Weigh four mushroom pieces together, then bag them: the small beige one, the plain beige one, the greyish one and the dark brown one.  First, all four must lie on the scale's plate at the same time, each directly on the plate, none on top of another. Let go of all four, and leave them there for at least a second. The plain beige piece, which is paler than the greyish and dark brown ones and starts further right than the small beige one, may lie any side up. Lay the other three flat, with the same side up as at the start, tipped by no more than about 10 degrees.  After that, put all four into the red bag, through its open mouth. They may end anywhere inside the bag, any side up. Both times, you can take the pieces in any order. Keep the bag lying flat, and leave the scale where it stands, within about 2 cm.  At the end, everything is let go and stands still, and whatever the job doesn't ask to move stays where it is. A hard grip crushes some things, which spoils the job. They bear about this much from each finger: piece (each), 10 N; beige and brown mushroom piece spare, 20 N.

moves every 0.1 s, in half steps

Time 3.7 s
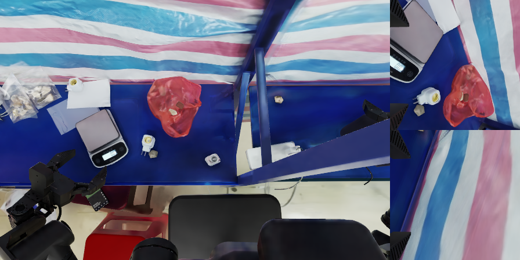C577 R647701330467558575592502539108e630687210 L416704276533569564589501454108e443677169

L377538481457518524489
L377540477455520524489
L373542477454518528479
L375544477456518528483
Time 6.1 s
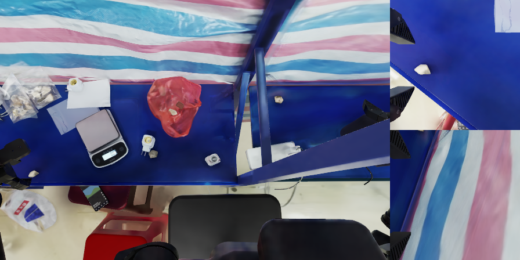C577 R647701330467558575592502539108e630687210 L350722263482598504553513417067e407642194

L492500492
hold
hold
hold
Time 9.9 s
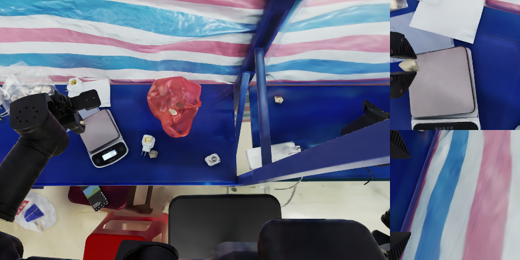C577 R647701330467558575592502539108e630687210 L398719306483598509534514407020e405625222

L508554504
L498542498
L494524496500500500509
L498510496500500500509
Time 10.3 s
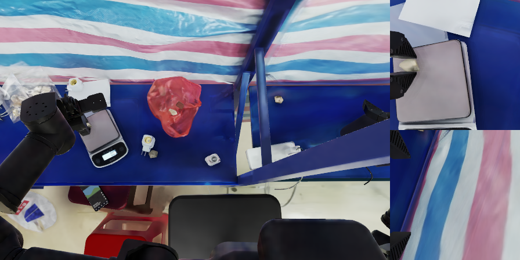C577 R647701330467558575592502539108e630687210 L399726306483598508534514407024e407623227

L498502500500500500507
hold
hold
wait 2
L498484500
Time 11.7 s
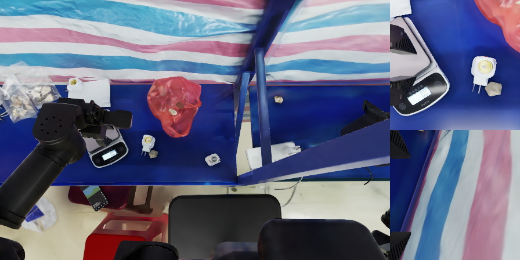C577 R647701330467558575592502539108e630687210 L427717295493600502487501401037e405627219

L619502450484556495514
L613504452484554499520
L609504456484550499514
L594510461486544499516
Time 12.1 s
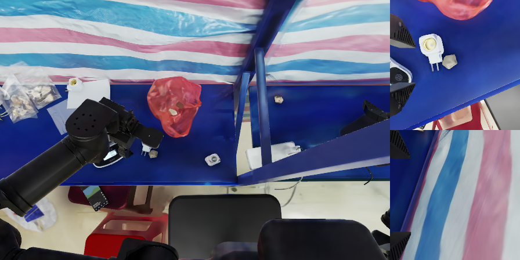C577 R647701330467558575592502539108e630687210 L449718287493600494453491412058e407621229

L580514466488538501510
L560522473492530502506
L543528480494524502500
L521520487496512500500
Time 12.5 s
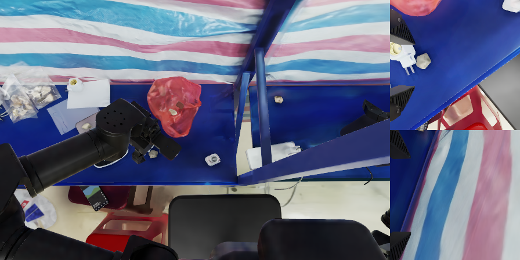C577 R647701330467558575592502539108e630687210 L459722282491599490438487423065e412617239

L508506494
hold
hold
hold
L502524500500500500481
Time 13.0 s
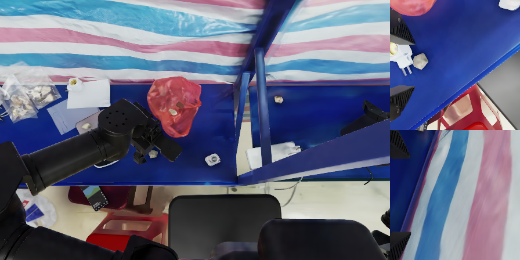C577 R647701330467558575592502539108e630687210 L460723282491599490437487424064e412617241

L502548498500500500481
L500560494498500502484
L498560494498500502494
L498548496
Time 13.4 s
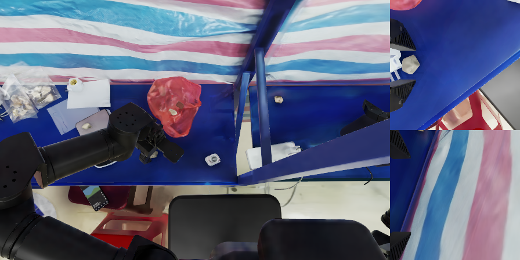C577 R647701330467558575592502539108e630687210 L461734282491599489437486424047e415619246

L496536498
L498518502500500500484
L498506500500500500484
L500502502500502500487
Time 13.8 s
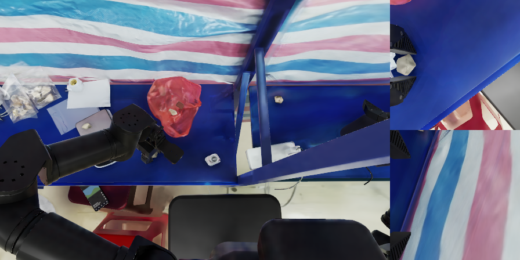C577 R647701330467558575592502539108e630687210 L460738281491599489437486424034e416620247

L500502502500502500495
L500486502
L500470502
L500442500
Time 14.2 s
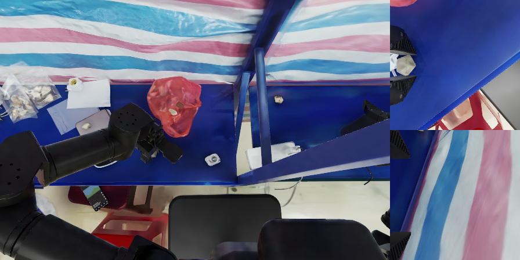C577 R647701330467558575592502539108e630687210 L460734281491599489437486424033e415619245

L502424500
L504422504
L504430504
L504460502
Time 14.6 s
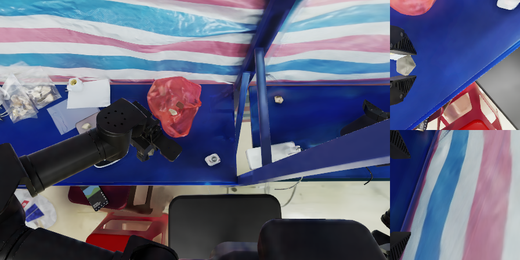C577 R647701330467558575592502539108e630687210 L460720282491599489437486424033e412617239

L504484502
hold
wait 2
L476490503500498502500
L451484509500496500500
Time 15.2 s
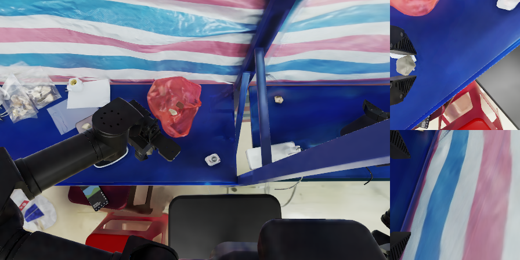C577 R647701330467558575592502539108e630687210 L458718282491599489437486424033e410617236

L415484521500490500500
L390484526500488500500
L374490529502486502500
L370496531502486502500
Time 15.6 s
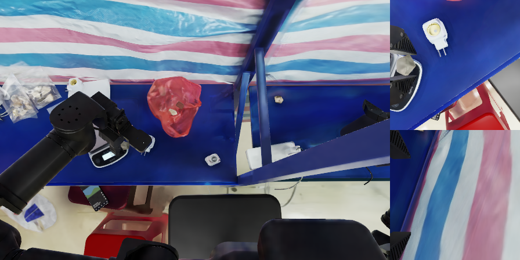C577 R647701330467558575592502539108e630687210 L437716286492599488442486420033e407621227

L370500529500486500500
L370500529500486500500
L384510526502486502500
L399520521500488502500
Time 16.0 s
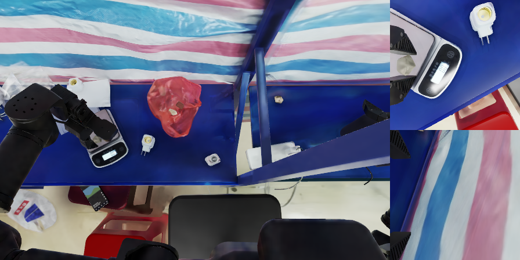C577 R647701330467558575592502539108e630687210 L414717292494599489448487415033e407622227

L435538511500492502500
L458552504
L482550495
L490538493
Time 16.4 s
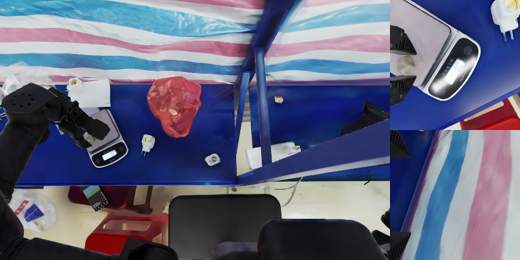C577 R647701330467558575592502539108e630687210 L407725293493599489451487414033e409621233

L498520496498500500509
L498508498498500500509
L496502500500500500507
hold
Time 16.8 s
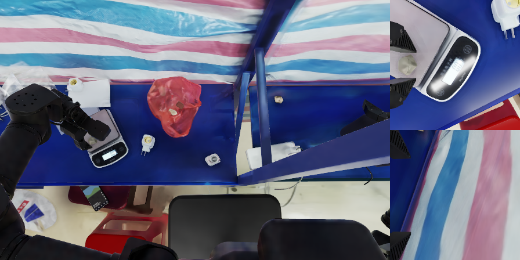C577 R647701330467558575592502539108e630687210 L407727293493599488451486414041e409621234

hold
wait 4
L500484500
L500466500
L527452514502504498500
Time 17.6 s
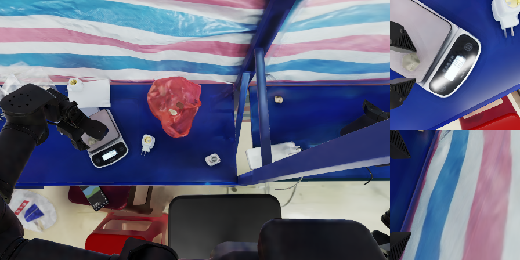C577 R647701330467558575592502539108e630687210 L406723292493599488451486414041e409621233

L555448527504508498500
L596466545506512496500
L623488555506514496500
L637500556504516496507
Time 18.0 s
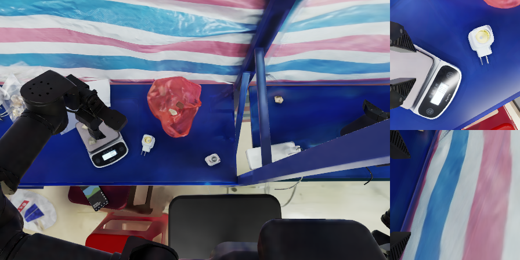C577 R647701330467558575592502539108e630687210 L425717302494600492445490417042e411617238

L635504551504516496507
L635506551504516494513
L635506551504516494509
L630506549504516496517
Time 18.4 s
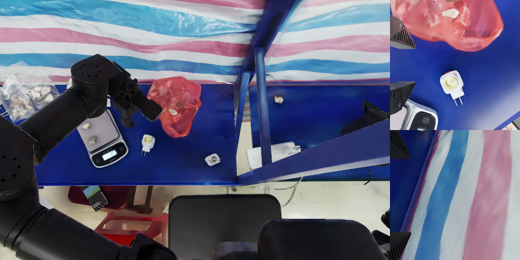C577 R647701330467558575592502539108e630687210 L452718313497600497436495423054e421614252

L628506549504514496514
L612508544504512496510
L594510539504510496500
L571518528502508496500
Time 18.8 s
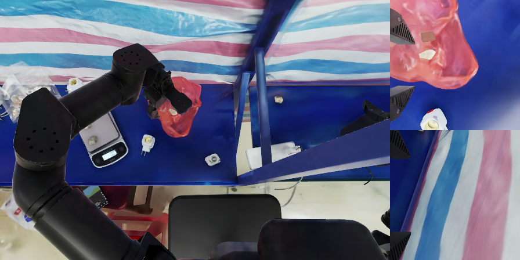C577 R647701330467558575592502539108e630687210 L473720322499600500430499429066e431614264

L555524523502506498500
L527518512
L510506503
hold
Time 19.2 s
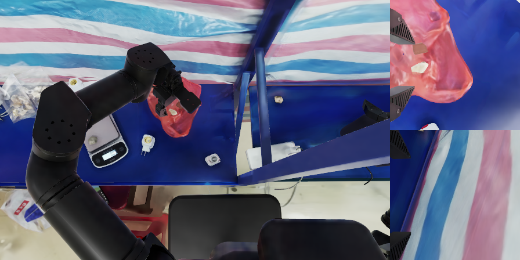C577 R647701330467558575592502539108e630687210 L478723324499600500428500431066e436616267

hold
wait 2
L498514498500478500466
L494528496500456500466
L495538488498448498472
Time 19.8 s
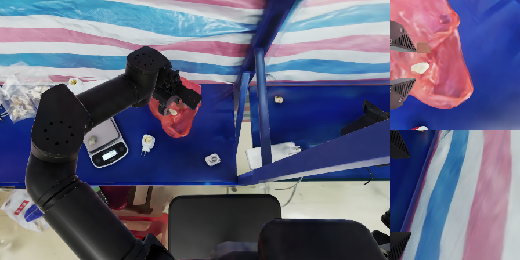C577 R647701330467558575592502539108e630687210 L477726324499600501445500417038e435617267

L499538488498448498489
L499542490498464500500
L503546490498480500500
L502542494498490500500
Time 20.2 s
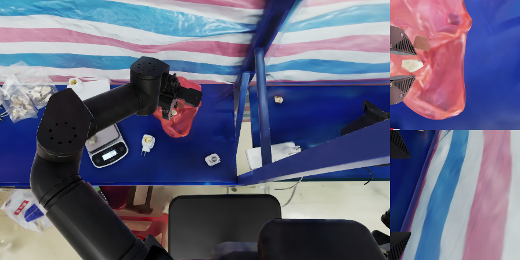C577 R647701330467558575592502539108e630687210 L476734323500600500465500406032e434622267

L500534498
L500518500500500500488
L502508498500500500488
L502502500500500500491
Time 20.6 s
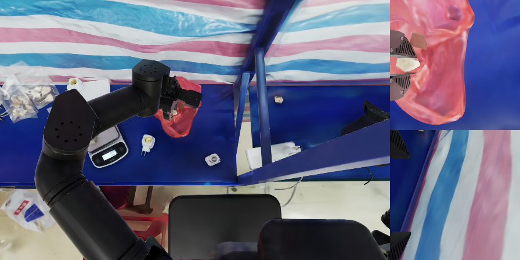C577 R647701330467558575592502539108e630687210 L476737323500600500467500406023e435624268

hold
L502486498
L502470498
L502444500
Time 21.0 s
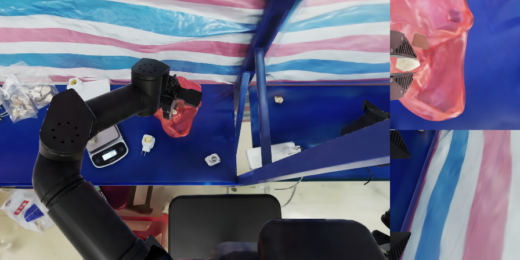C577 R647701330467558575592502539108e630687210 L476734322500600499467499406023e434622267

L502426502
L504424502
L504430502
L502460500
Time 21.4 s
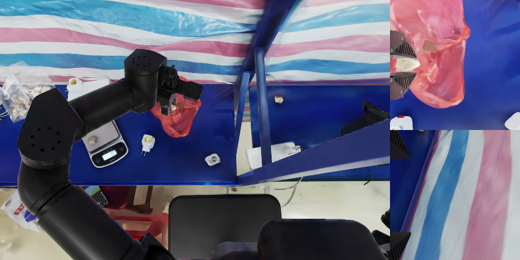C577 R647701330467558575592502539108e630687210 L476721323500600500467500406023e432616264

L502484502
L500498496
L500500496
hold
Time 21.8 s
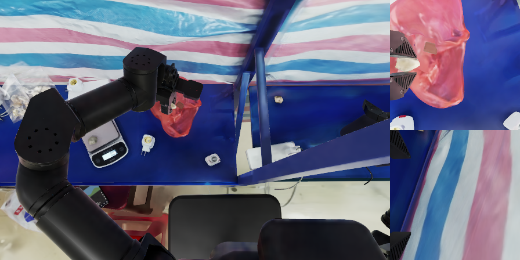C577 R647701330467558575592502539108e630687210 L476720323500600500466500406023e430615263

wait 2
L473492488
L447484479
L410482467
L390484458
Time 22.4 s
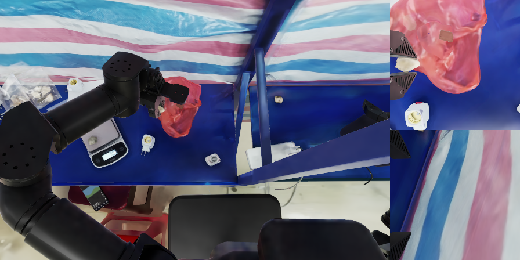C577 R647701330467558575592502539108e630687210 L463717318500600500466500406023e423615255

L374492451
L372496451
L372498451
L370498453
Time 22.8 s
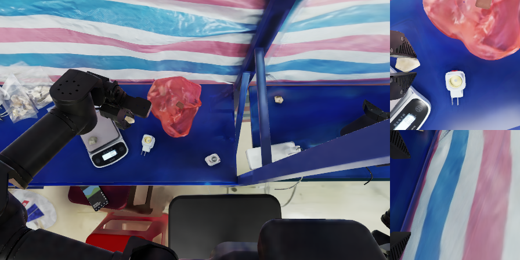C577 R647701330467558575592502539108e630687210 L437716307500600499465499406023e411618237

L382506460
L394514464
L427534476
L455554486
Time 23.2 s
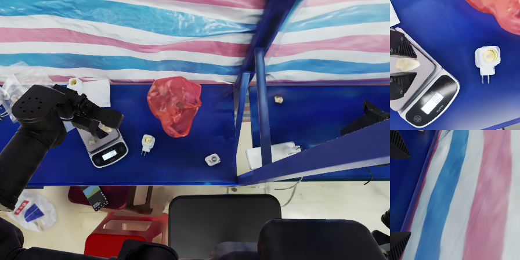C577 R647701330467558575592502539108e630687210 L420721301500600500466500406023e407623227

L482552493
L490542493
L498522498500500500509
L496510498500500500509
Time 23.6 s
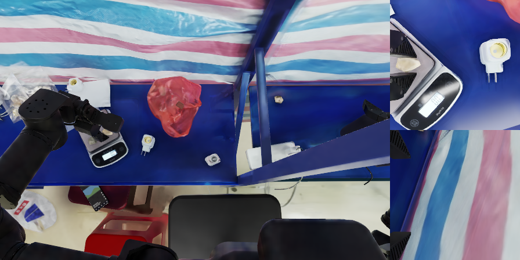C577 R647701330467558575592502539108e630687210 L419727300500600500466500406026e407623230

L498502500500500500507
hold
hold
hold
L498484502
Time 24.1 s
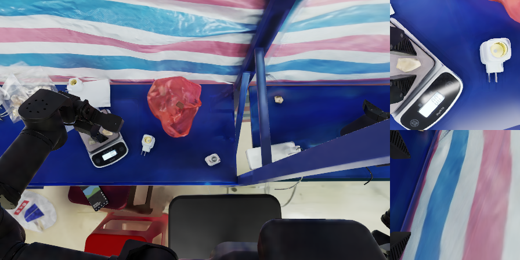C577 R647701330467558575592502539108e630687210 L418727300500600499466499406030e407623229

L498466502
L523450513502504496500
L549446523504508494500
L588462541505510490500
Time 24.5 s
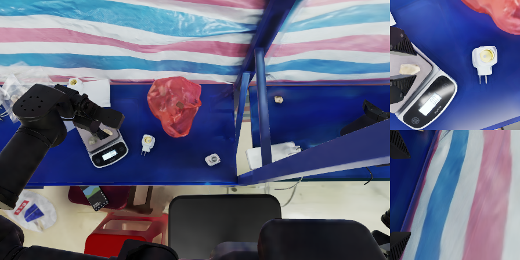C577 R647701330467558575592502539108e630687210 L424719303503600500464501407030e408622230

L613482552503512486500
L625496555501516486510
L621500551501514486510
L621500553501514486518
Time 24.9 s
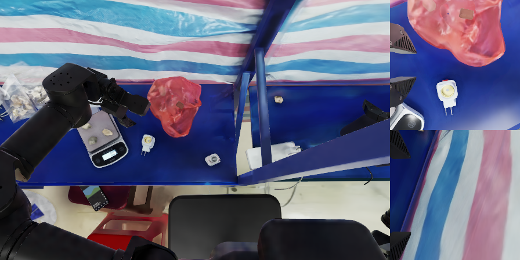C577 R647701330467558575592502539108e630687210 L449717314514599501456507411039e415618244

L619500555501514486513
L615502552499514486524
L611502550499512486519
L598506545501510488513
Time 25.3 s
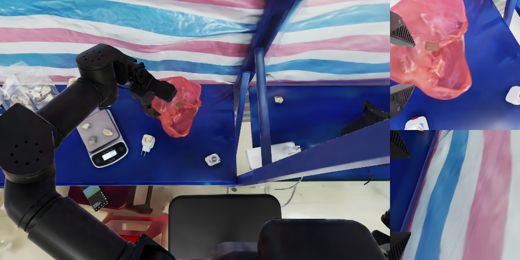C577 R647701330467558575592502539108e630687210 L473717324524597498449511415063e425618259

L584510539501510490505
L561520527500508492500
L545528522500506494500
L521520511
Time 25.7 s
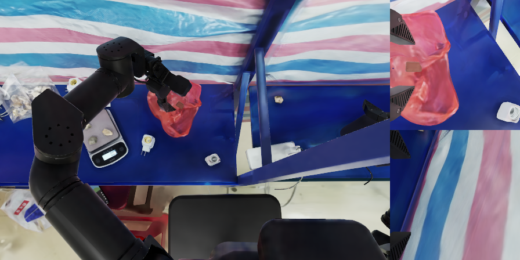C577 R647701330467558575592502539108e630687210 L484721329528596497445514418065e433622266

L508506504
hold
hold
hold
L500524502500502500469
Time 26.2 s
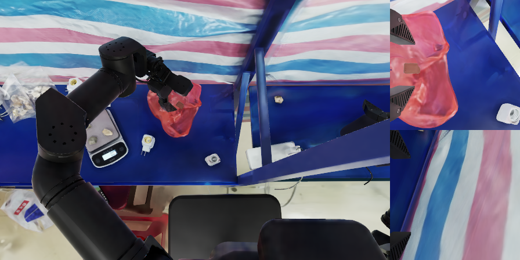C577 R647701330467558575592502539108e630687210 L485722329529596497444514418063e435624267

L500548502500506500469
L500564498498506500475
L498562498498502500490
L498550498
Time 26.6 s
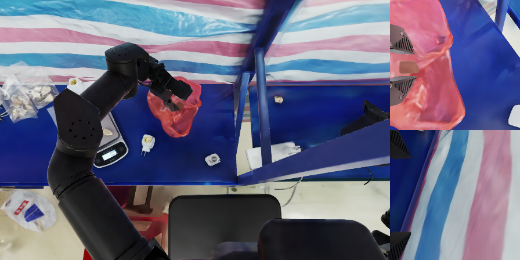C577 R647701330467558575592502539108e630687210 L485732330529596496442514419035e439630270

L498538498
L500520500500502500485
L500508500500502502485
L502502500500500500489
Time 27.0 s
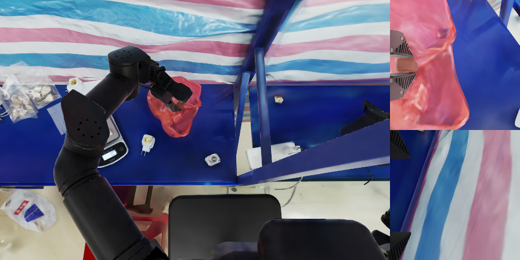C577 R647701330467558575592502539108e630687210 L485736330529596496442514420023e440632270

hold
L502486498
L500470498
L500444500
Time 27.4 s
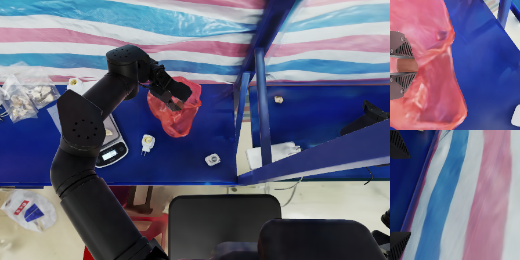C577 R647701330467558575592502539108e630687210 L485732329529596495442513419022e439630270

L502426500
L504424502
L506430502
L504460500
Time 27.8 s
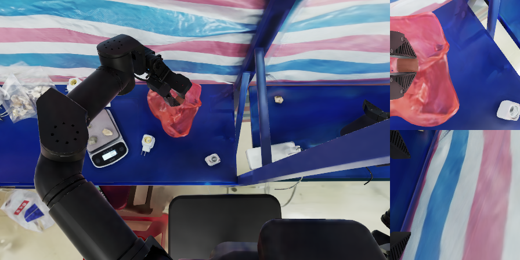C577 R647701330467558575592502539108e630687210 L485719330529596496442514419022e435623267

L502484500
hold
hold
hold
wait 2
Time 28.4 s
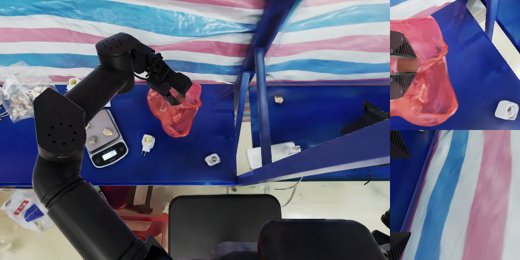C577 R647701330467558575592502539108e630687210 L485718330529596496442514420022e434622266

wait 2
L472494492500494502500
L445486487500486502500
L407482481502476500500
L387482474502472500500
